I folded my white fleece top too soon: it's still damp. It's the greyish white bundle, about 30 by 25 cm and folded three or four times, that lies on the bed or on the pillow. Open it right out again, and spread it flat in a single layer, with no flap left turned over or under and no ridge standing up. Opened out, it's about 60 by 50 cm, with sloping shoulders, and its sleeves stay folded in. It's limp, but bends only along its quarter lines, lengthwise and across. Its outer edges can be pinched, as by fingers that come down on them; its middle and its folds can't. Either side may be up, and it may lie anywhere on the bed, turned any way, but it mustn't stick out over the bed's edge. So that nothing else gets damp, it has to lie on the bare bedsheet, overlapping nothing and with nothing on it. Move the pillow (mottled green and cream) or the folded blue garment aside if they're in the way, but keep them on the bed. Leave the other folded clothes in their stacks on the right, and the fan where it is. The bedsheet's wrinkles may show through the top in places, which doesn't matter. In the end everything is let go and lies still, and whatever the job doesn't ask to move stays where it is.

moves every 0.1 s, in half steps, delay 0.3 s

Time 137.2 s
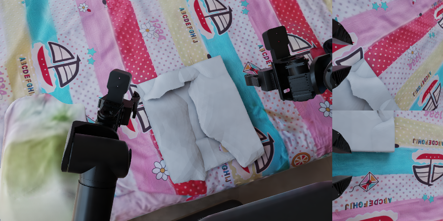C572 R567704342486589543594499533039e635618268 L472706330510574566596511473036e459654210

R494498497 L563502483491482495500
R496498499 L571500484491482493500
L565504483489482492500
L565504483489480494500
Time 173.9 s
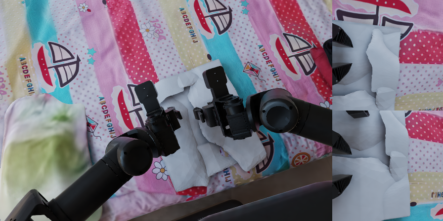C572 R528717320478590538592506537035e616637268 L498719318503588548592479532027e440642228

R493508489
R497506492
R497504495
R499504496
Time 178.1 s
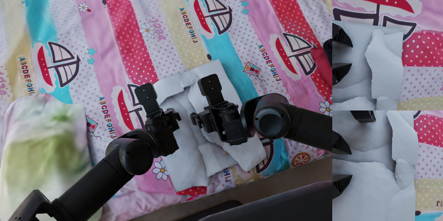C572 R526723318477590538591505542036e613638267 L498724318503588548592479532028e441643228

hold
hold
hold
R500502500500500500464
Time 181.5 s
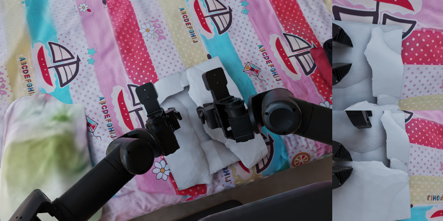C572 R528714319477589539591506541011e617635268 L499724319504588548592478532028e442643229

R506482503 L492506497
R508484503 L492506497
R509482505500500502491 L492506499
R511478506 L492506499
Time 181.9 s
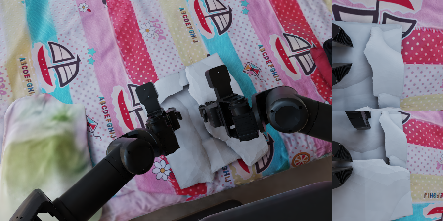C572 R529710319476589539591506541010e619634268 L499724319504588548592478532027e442643229

R511478506 L490506497
R500500500 L488506496
R500500500500500500491 L488506496
L488506496
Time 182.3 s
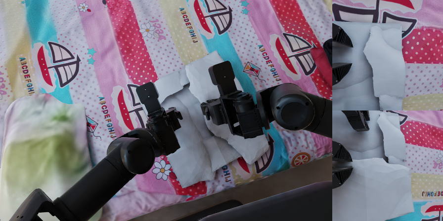C572 R530707320475589539591508541010e621632269 L499724319504587548592478532027e442643229

R502494502 L488506496
R502496502 L488506498
R502496502 L488506498
R502496502 L488506498
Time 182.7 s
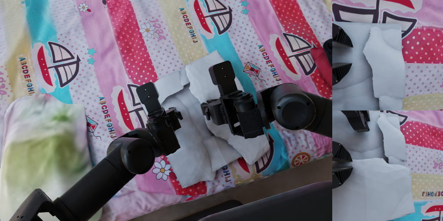C572 R530707319475589538591508541010e621632269 L499724319504587548592478532027e442643229

L488506496
L488506496
L488508498
L488508498
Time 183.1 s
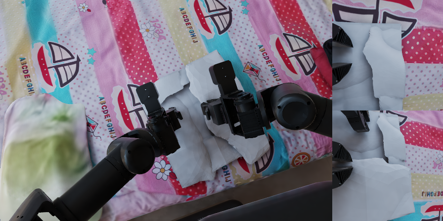C572 R530706319475589539591508541010e621632269 L499724319504587548592478532027e442643229

L488506496
L488506496
L488506496
R494520501 L489482494
R488540500500502498491 L489458492
R482550501500504500491 L491444495
R477548503500506502491 L498438500
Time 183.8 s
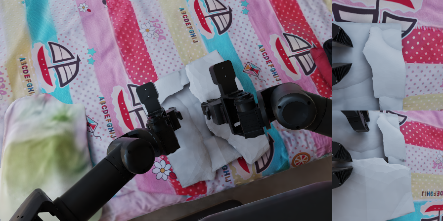C572 R530707320475589539591508541010e621633269 L499723319504588548592478532027e442643229

R479534509500506500491 L493432503501500506500
R480522513498506500491 L489432505501500510500
R483510518500506500491 L493440507503500508500e497496504
R485506518500506500491 L491452505503500508500e500500502
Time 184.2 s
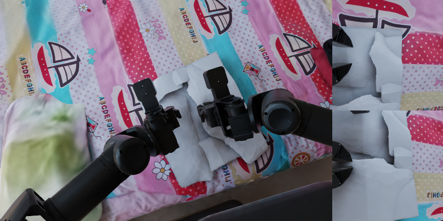C572 R528716320477589540592506538009e616637268 L497714317502588547593481533027e438641228

R486506514 L494464501501500506500
R488504514502504502491 L497468504499500504500
R488502512 L495472505501500504500
R488500510502502500491 L497476506
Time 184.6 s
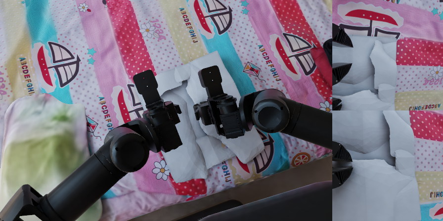C572 R526719323480590540594505535009e612639268 L495703317495588547594488533027e437640229

R491500509 L498480502501500504500
R491500507 L495486503
R491504507 L501490504
R491506509 L502494502
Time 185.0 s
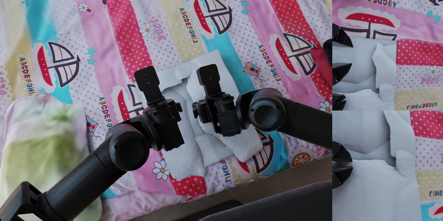C572 R525720324481590540594505533009e610640269 L494699317493588547594490533027e436639230

R493508509 L502494502
R493506509 L500494502
R493502507 L500494502e493492507
R495500505 L500496502e493492507
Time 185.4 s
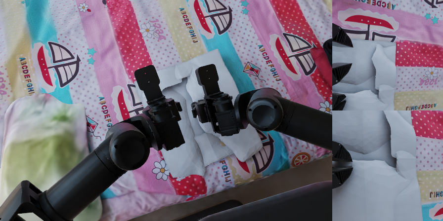C572 R525721325481590540594505533009e609640269 L494699317492588547594491533027e436639230

R495498505
R495498505
R495498503
R495498503
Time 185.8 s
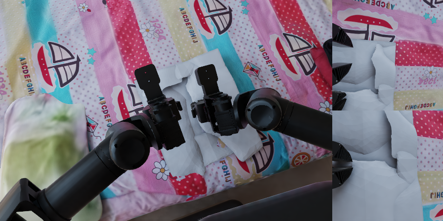C572 R524722325481590540594505533009e608640269 L494698317492588547594491533027e436638231

hold
hold
hold
hold
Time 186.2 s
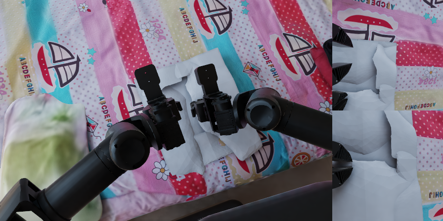C572 R524722326481589541594505533009e608640269 L494698317492588547594491533027e436638231

R500498498498502500540
R500494498498502500540
R501484494500500502534
R503476492500500500515
R513474482494510499505
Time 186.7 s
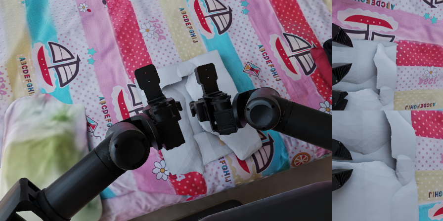C572 R524721326481589541595505532025e608640269 L494698317492588547594491533027e436638231

R516470472490518501500
R519482468488526502500
R519492466485532504500
R516498460483534504500
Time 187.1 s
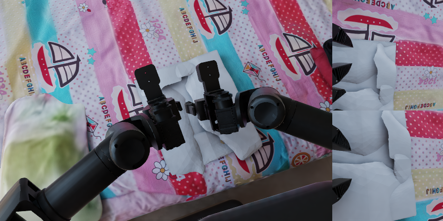C572 R524716325482590540596507527049e609640268 L494698317492588547594491533027e436638231

R516498460483534504500
R516498460483534504500
R516496460483534504500
R514496460483534504500
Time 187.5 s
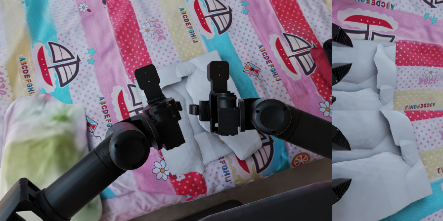C572 R528713319489593535599510503049e610643263 L494698317492588547594491533027e436638231

R516498462483534504500
R516500460483534504500
R516500460483536504500
R514500458483536504500
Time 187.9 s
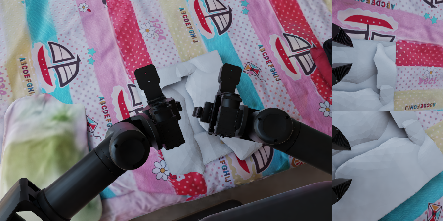C572 R531712312495596527596512476049e609646255 L494698317492588547594491533027e436638231

R516502458483534504500
R519504452483534504500
R523504449483534504500
R522508447483534504500
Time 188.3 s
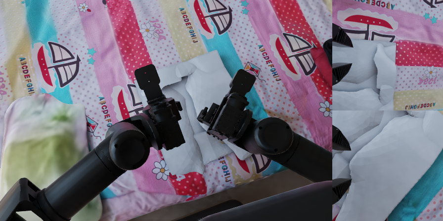C572 R534711306498598517586511450049e607648248 L494698317492588547594491533027e436638231

R523510449484532502500
R522508447483532504500
R523508449485532504500
R522512445483530504500
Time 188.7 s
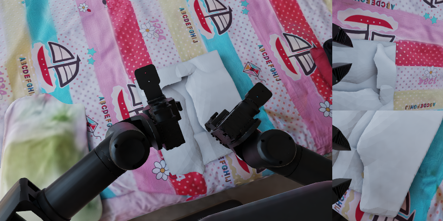C572 R539712296498600507569507428049e610648245 L494698317492588547594491533027e436638231

R519512452484528502500e512496488
R513508465488520502500e510494497
R509514477492512501500
R506518483494512501500
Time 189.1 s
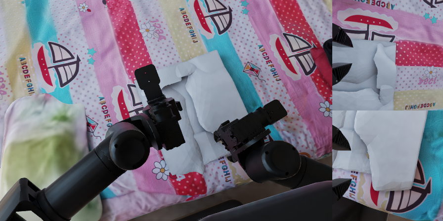C572 R543714287495600498550500413049e613647242 L494698317492588547594491533027e436638231

R504520484492510501500
R504518486492508499500e508494517
R506518489494508499500e511492524
R505514493496506499500
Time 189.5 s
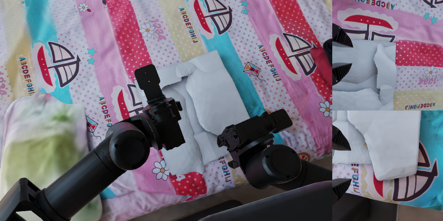C572 R544716284493600494540497408049e613647242 L494698317492588547594491533027e436638231

R506514489496508501500
R503512490496506501500
R504508488e508494517
R501504492e507494519
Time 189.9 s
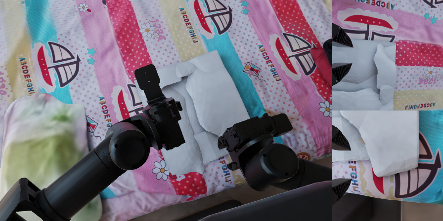C572 R544719283492599492534495406049e614646244 L494698317492588547594491533027e436638231

R503500496
R503500494
R503500494
R503502494
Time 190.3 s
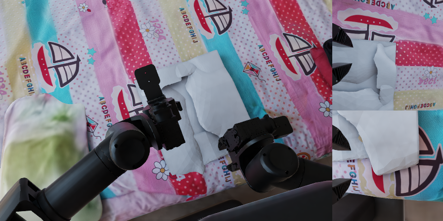C572 R545721282492599490532494405049e614646245 L494698317492588547594491533027e436638231

R501502494
R501500496
R503500496
hold
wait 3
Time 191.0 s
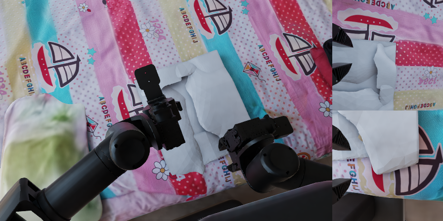C572 R545721282492599490532493406049e615645245 L494698317492588547594491533027e436638231

R500506498
R501510494
R503510494
R501512494e505494519
R501514496e507492525
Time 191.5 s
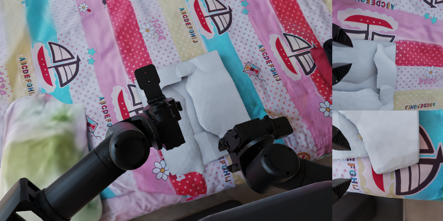C572 R545721282492599490532493406049e615645245 L494698317492588547594491533027e436638231

R503508505
R501510504
R502514502
R500512502
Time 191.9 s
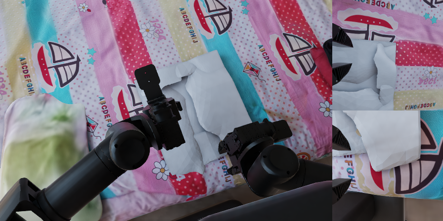C572 R545723280491599489532493406049e616644247 L494698317492588547594491533027e436638231

R498512502e499496518
R498514502e499496520
R500500500
R500500500
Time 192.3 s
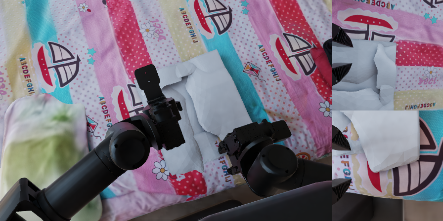C572 R545726280492599490532493406049e616644248 L494698317492588547594491533027e436638231

hold
hold
R500502500500500500460
R500504500500500500460
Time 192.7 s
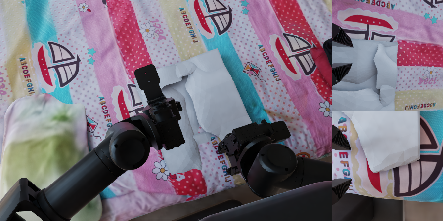C572 R545726280491599490532493406050e616644250 L494698317492588547594491533027e436638231

R501504496498500500460
R502506498500500500475
R501504506502500500486
R501502510502502500491e502494516
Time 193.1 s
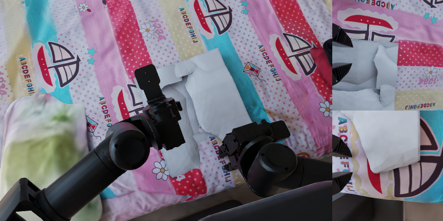C572 R545726280491599489532492406020e616644250 L494698317492588547594491533027e436638231

R501500510502502500491e501494518
R501498510504500499491
R501500510
R501500510
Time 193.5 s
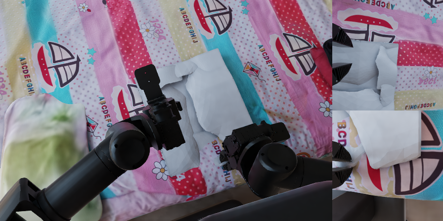C572 R545727279491599488532491406009e616643251 L494698317492588547594491533027e436638231

R501500510
R501500510
R501500510
R501500510
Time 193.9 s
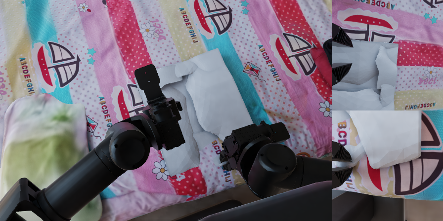C572 R545727279491599488533492406009e616643252 L494698317492588547594491533027e436638231

R501500510
R501500510
R500470514 L498492502
R497440520 L495486503
R497450520 L495486503
R493450521502500500491 L495486503
R495436522498500500491e503478553 L495484503
R493452521e503476553 L497486504
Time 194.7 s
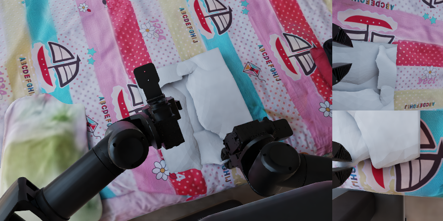C572 R545721280492599488532492406009e617642254 L493696317492588547594491533027e435638232

R489454533498500500491 L497486504
R486446538490500497491 L495484503e488486510
R487456537 L495486505e486484512
R484464544496500497491e481474562 L495494503
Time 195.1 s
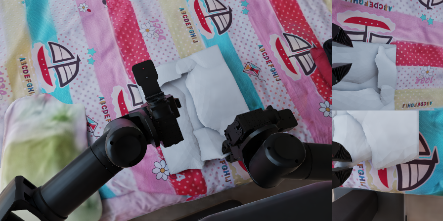C572 R544711283492599486532489406009e617638263 L493694318492588547594491533027e434637232

R481460550488500496491e474456585
R486464555
R486472557498502498491
R484478558491500495491
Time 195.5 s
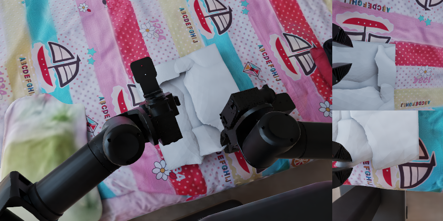C572 R542703289495597477532480407009e614635273 L492692319492588547594491533027e433635234

R482480558
R482486558496502497491 Le491488509
R479492560488502496491e459468549 Le490486511
R482490558
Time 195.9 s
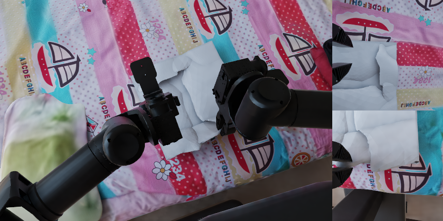C572 R539697299497596472532475409009e608628285 L492692318492588547594491533027e433635234

R482498558496500497491
R479510560489500494491
R485506550492502497491e458482528
R485512550494500497491
